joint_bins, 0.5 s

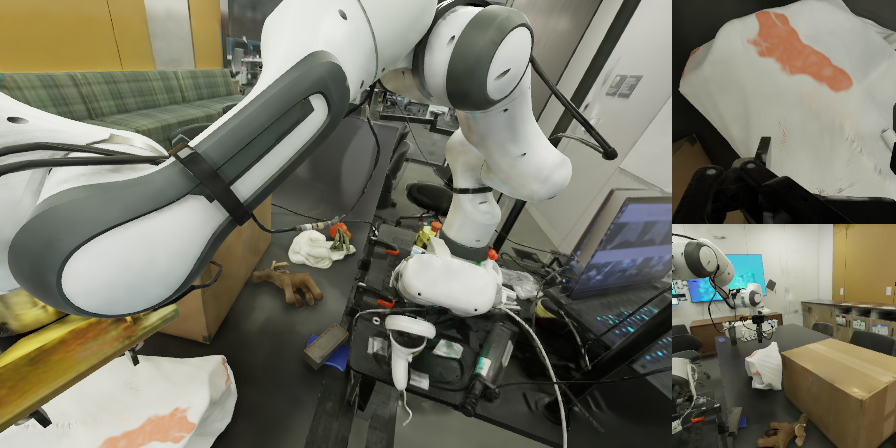R joints 46 46 3 -78 -4 124 67, 493 549 272, 0 0 -100, 30 95 0, 87. Camera 205 647 678, 16 -83 -53, -95 -28 16

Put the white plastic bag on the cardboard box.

126 128 130 127 126 128 129 254
